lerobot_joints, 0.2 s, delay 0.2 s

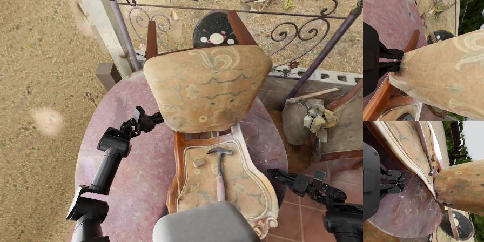R joints 29 -44 -20 -92 -29 0 62, 346 -377 57, 53 70 -47, 76 -64 -10, 0. L joints -31 35 -23 -81 25 25 -38, 638 162 140, 61 -69 -40, -75 -66 -1, 0. Camera 158 11 960, 47 7 -88, 3 -100 -6
{"right_j1.pos": 29.3, "right_j2.pos": -44.2, "right_j3.pos": -19.8, "right_j4.pos": -91.6, "right_j5.pos": -29.0, "right_j6.pos": -0.5, "right_j7.pos": 62.4, "right_grip.pos": 0, "left_j1.pos": -30.9, "left_j2.pos": 34.5, "left_j3.pos": -23.4, "left_j4.pos": -80.9, "left_j5.pos": 25.3, "left_j6.pos": 24.5, "left_j7.pos": -37.9, "left_grip.pos": 0}

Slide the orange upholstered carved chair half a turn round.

{"right_j1.pos": 26.6, "right_j2.pos": -44.4, "right_j3.pos": -17.7, "right_j4.pos": -89.8, "right_j5.pos": -27.5, "right_j6.pos": -1.7, "right_j7.pos": 62.3, "right_grip.pos": 0, "left_j1.pos": -33.7, "left_j2.pos": 31.8, "left_j3.pos": -25.4, "left_j4.pos": -79.1, "left_j5.pos": 24.8, "left_j6.pos": 24.3, "left_j7.pos": -39.3, "left_grip.pos": 0}
